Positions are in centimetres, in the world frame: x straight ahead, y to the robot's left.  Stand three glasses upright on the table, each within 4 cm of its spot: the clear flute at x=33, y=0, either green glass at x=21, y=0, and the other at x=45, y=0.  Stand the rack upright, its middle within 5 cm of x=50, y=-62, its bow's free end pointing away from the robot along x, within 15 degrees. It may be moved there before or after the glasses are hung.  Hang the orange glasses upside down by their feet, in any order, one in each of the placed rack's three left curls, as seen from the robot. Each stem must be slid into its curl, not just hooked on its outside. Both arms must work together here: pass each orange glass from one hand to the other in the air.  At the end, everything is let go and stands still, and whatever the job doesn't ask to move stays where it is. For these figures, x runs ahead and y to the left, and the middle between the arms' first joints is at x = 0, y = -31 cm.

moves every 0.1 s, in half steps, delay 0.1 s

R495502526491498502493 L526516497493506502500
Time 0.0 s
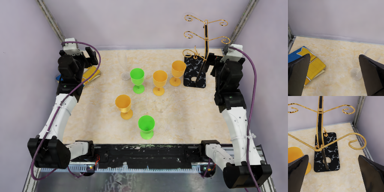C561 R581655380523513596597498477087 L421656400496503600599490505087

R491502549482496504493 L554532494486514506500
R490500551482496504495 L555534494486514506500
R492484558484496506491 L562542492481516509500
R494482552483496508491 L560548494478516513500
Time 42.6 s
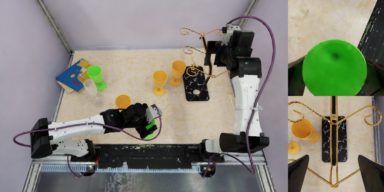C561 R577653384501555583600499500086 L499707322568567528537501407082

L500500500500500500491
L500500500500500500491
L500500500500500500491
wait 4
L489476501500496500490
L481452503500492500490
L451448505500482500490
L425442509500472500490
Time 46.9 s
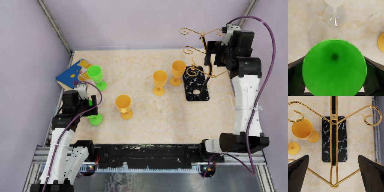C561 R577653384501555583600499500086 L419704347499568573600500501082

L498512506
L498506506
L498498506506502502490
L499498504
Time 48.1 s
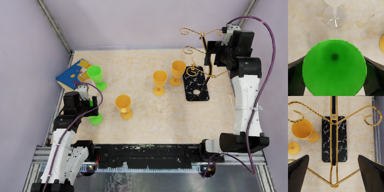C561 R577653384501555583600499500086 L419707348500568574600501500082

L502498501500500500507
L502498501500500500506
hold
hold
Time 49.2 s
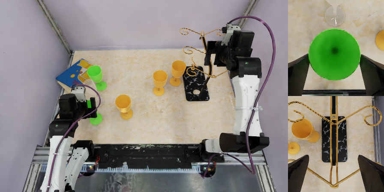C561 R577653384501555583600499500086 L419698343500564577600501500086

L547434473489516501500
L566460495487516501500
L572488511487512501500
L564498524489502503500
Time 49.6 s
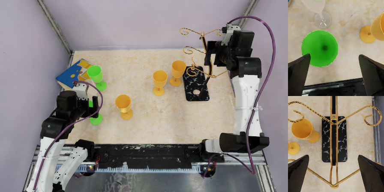C561 R577653384501555583600499500086 L429687340512564576599500484086

L561492535496496501500
L563484544502496501500
L547478542507494498500
L552472545511496497500
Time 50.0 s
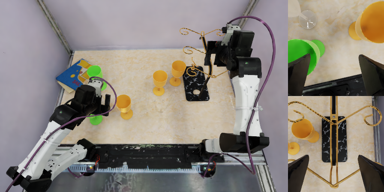C561 R577653384501555583600499500086 L441690344516570569597502476086

L557472549512498495500
L573468551512502495500
L560470545510500494500
L562474546510502494500
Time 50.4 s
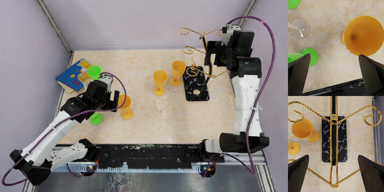C561 R577653384501555583600499500086 L450690349518571568596502473086

L564472547510504494500
L579472553510506494500
L565474545509504496500
L567476543509506496500
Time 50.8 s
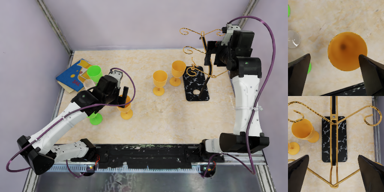C561 R577653384501555583600499500086 L460690355522570568595502467086

L569476544507506496500
L581474551507510496500
L569478544507508496500
L570482540507512496500
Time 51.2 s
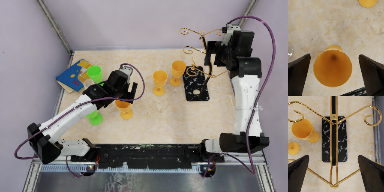C561 R577653384501555583600499500086 L471690361525570567593502463086

L574482539507518496500
L589482547507522496500
L576484539505520495500
L575488537505522497500
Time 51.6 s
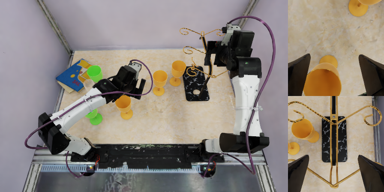C561 R577653384501555583600499500086 L481691367530570565591501457086

L577486538505526495500
L591486546505530495500
L577488536505526495500
L574492533505526497500
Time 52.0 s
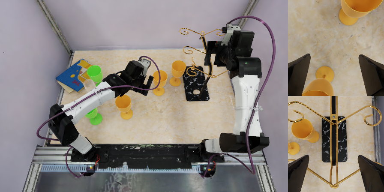C561 R577653384501555583600499500086 L491692373536569562586501449086

L567490529505524497500
L568486531505524495500
L563488528505522495500
L551490518503520497500
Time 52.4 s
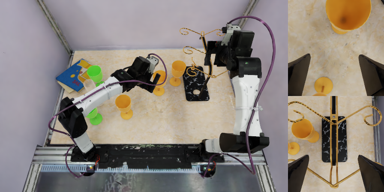C561 R577653384501555583600499500086 L499694378542569559581501441086

L544488514503516497500
L538484512505514497500
L534486511503512497500
L531488508502512499500
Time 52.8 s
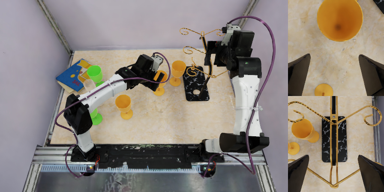C561 R577653384501555583600499500086 L504694380546569556577501436086

L531488508502512499500
L529490508502512499500
L526490505502510499500
L520492503502508499500
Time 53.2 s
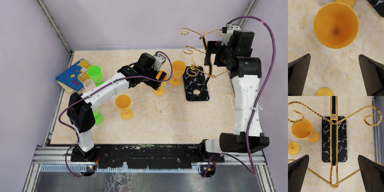C561 R577653384501555583600499500086 L507694382549568555574501433086

L516490500
L515488500
L513488499
L513488499
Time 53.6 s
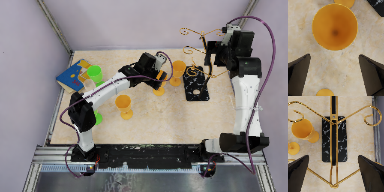C561 R577653384501555583600499500086 L508695382549568554573501432086

L515488500
L513488499
L511492499
L502498499
hold
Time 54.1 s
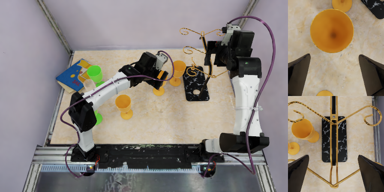C561 R577653384501555583600499500086 L509693382551567554572501431086

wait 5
L504518516
L510532532
L521544543
L529542545
L519520538
